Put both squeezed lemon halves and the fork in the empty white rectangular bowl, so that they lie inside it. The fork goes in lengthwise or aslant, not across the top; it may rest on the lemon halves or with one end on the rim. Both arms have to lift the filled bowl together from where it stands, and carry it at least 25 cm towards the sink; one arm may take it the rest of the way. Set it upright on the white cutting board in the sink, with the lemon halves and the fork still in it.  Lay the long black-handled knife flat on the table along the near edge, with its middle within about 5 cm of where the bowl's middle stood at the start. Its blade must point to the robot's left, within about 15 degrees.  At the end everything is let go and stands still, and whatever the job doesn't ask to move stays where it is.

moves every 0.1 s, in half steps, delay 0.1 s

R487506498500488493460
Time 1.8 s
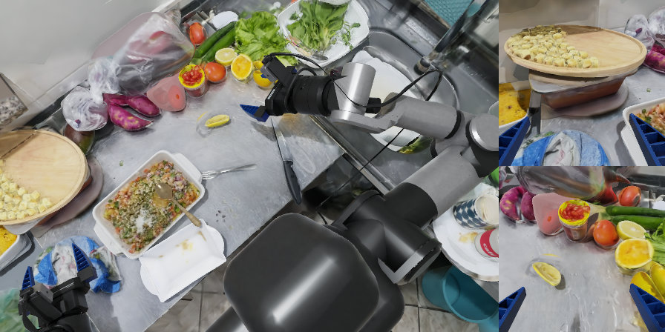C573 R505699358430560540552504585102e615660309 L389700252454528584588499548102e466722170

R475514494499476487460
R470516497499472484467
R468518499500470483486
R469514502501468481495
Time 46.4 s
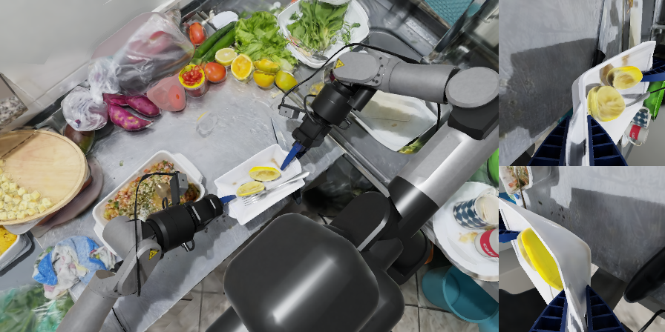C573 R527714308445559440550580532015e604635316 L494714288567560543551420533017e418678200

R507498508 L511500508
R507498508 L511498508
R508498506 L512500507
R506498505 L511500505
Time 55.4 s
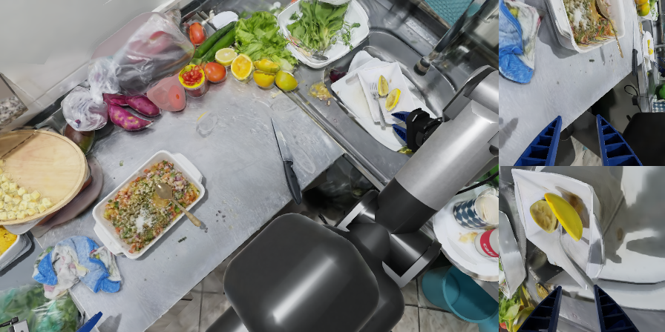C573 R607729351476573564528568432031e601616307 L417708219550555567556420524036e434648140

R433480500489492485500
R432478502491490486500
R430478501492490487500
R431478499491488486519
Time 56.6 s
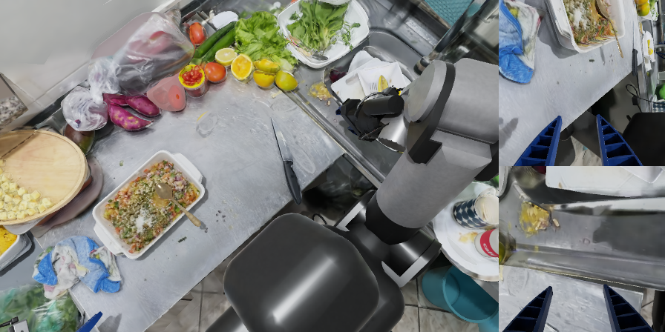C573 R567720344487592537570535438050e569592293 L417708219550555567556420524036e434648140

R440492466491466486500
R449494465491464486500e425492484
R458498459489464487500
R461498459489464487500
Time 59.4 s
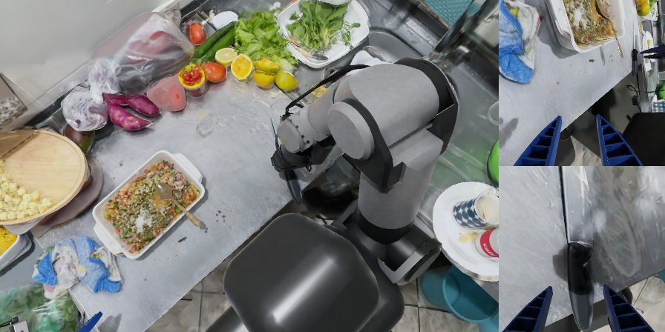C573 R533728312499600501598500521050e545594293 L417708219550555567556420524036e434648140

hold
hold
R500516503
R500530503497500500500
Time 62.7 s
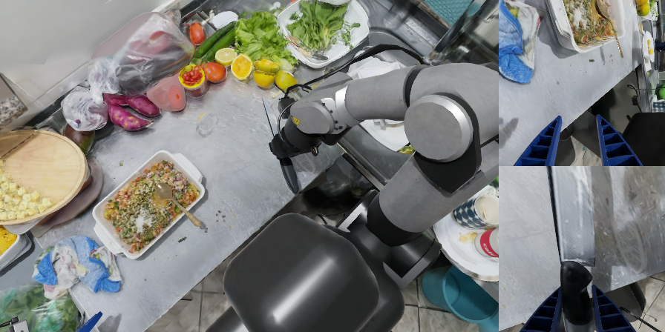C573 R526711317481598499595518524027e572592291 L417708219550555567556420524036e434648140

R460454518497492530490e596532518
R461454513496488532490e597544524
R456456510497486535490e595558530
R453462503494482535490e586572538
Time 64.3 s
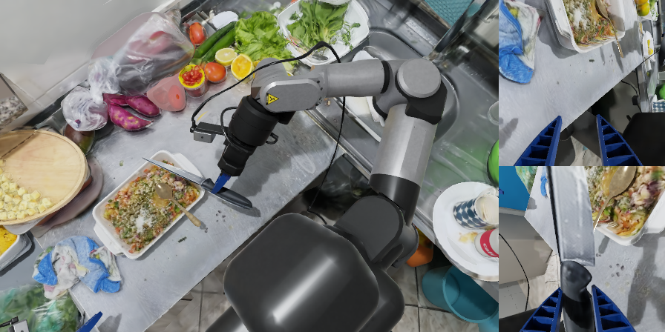C573 R480699286459572444507564577027e572647330 L417708219550555567556420524036e434648140

R461520412530442500490e360494499
R468524419534444498490e362482485
R475524427536446499490e368472470
R481528441538450498490e382466458
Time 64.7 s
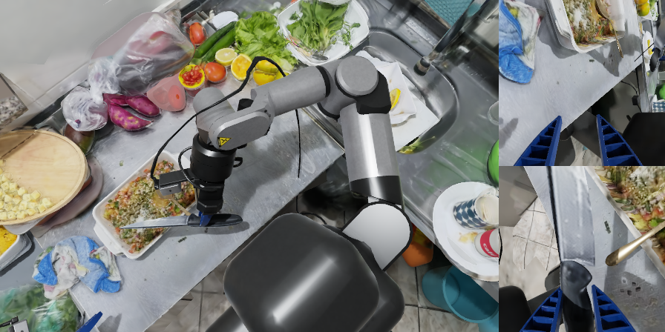C573 R474704269482585451473544586027e545646328 L417708219550555567556420524036e434648140

R486528455540454497490e392462448
R488526466541458495490e402462441
R489524475541462498490e416464438
R490520483537468500490e431466439
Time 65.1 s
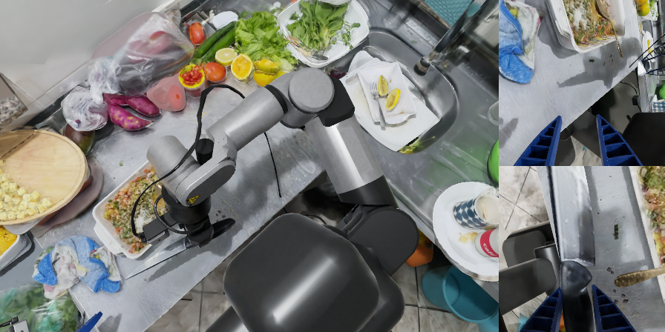C573 R471710261497597474447520583027e525639318 L417708219550555567556420524036e434648140

R492516491533472499490e445470443
R491512498530478500490e456476448
R492508501526484499490e465480457
R494506501518488499490e476486468
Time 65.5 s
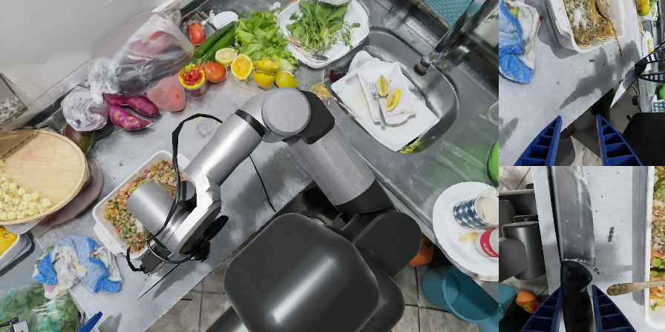C573 R470713260500600495434504575027e515634308 L417708219550555567556420524036e434648140

R494504501510492500490e489492482
R496500502e496498495
R498500503
hold
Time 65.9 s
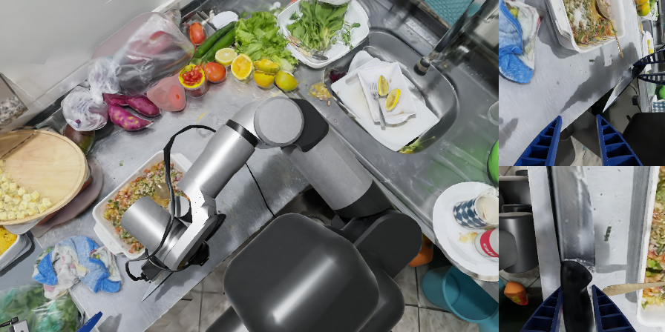C573 R470713260501600499431501573027e512633305 L417708219550555567556420524036e434648140

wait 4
R498520496
R494540491
R495554489500500500490e488502486
R494558491e487500483
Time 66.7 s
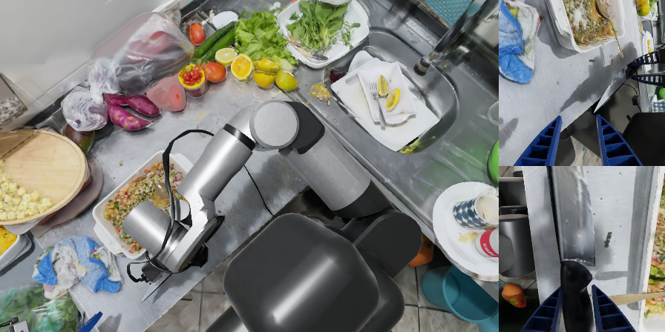C573 R468720258500600498431501573027e511635304 L417708219550555567556420524036e434648140

R498558499
R500558497
R501554498
R500550500
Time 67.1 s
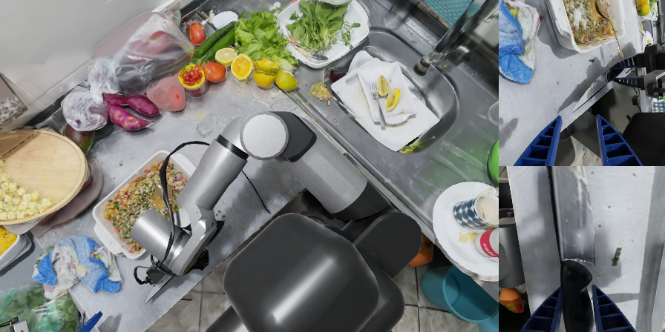C573 R467732258500600499431500573027e508638302 L417708219550555567556420524036e434648140

R502540501
R502532501
R502518501500502500516
R502506501500502500516
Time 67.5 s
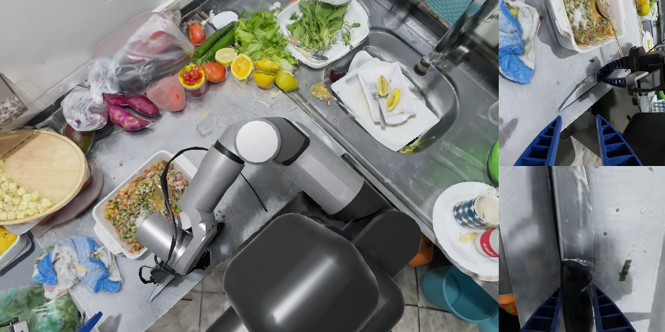C573 R467738258500600499432500573028e507641301 L417708219550555567556420524036e434648140

R500502500502500501513
hold
hold
hold
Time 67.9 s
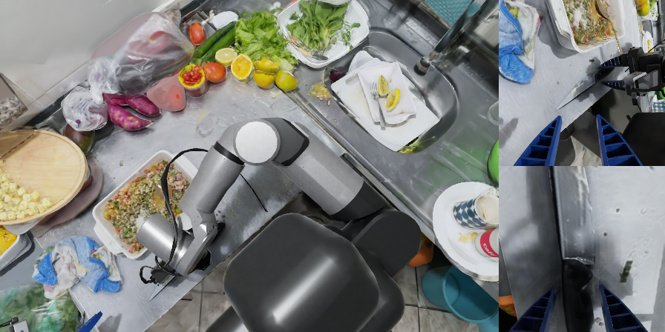C573 R467738258499600500432500573041e507641301 L417708219550555567556420524036e434648140

hold
R502476501
R503454502
R500438503
R500436503
R501434506
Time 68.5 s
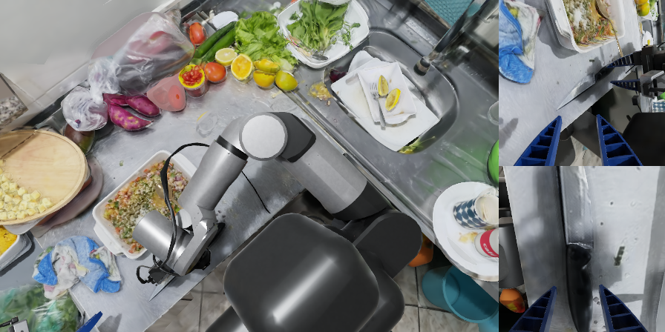C573 R468727258500600500432500573041e509636302 L417708219550555567556420524036e434648140

R503434510
R507436515
R510438517
R505464511e518472503
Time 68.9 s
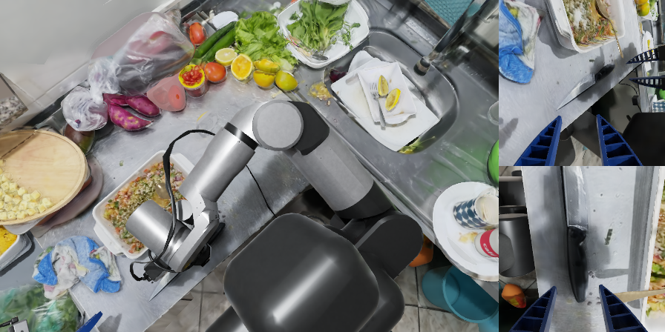C573 R470715261500600500432500573041e513630304 L417708219550555567556420524036e434648140

R500488503e507484498
hold
hold
hold
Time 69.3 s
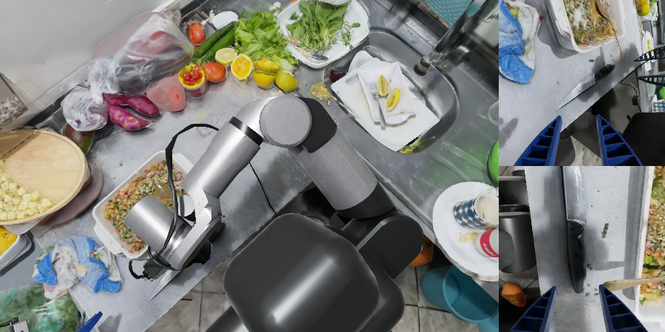C573 R470713261499600500432499573041e515627304 L417708219550555567556420524036e434648140

hold
hold
hold
hold
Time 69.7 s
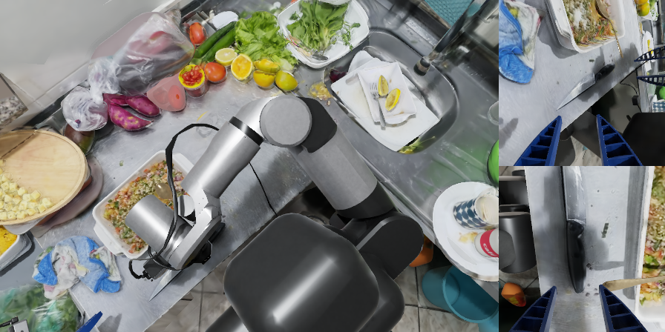C573 R470713262499600500432499573041e515627304 L417708219550555567556420524036e434648140

hold
hold
hold
hold
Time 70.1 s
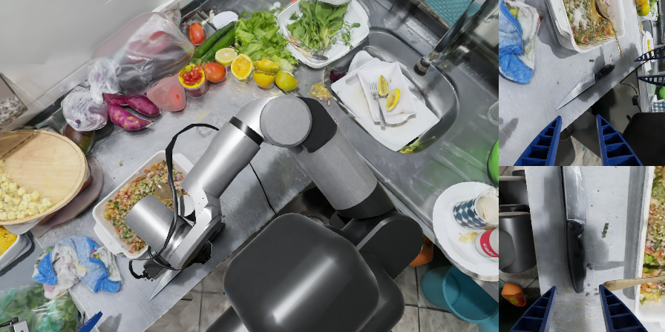C573 R470713262499600500432500573041e515627304 L417708219550555567556420524036e434648140

hold
hold
hold
hold
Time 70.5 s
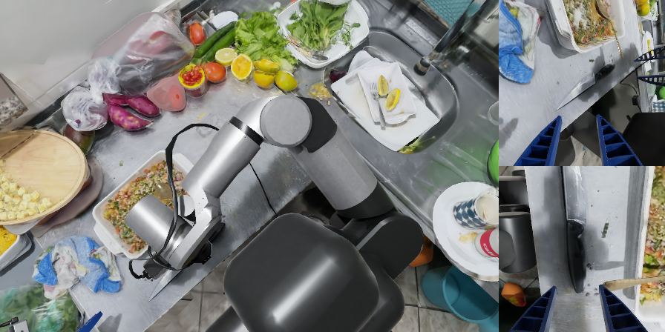C573 R470713262499600500432500573041e515627304 L417708219550555567556420524036e434648140

done
